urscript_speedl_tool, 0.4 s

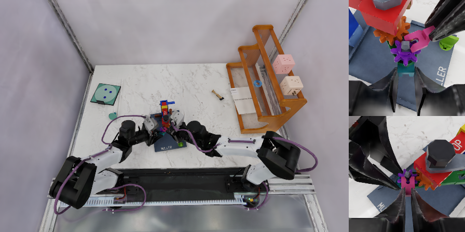R -37 821 395, -79 30 53, 55 0 83, 7. L -83 876 403, 81 34 47, 51 -3 -86, 20. Camera 953, -1 87 50, 100 1 0

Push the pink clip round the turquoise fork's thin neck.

speedl(in_tool([0.004, 0.000, 0.017, 0.00, 0.00, 0.00]), a=5) # right
rq_move(255) # right
speedl(in_tool([0.000, 0.000, 0.000, 0.00, 0.00, 0.00]), a=5) # left
rq_move(255) # left
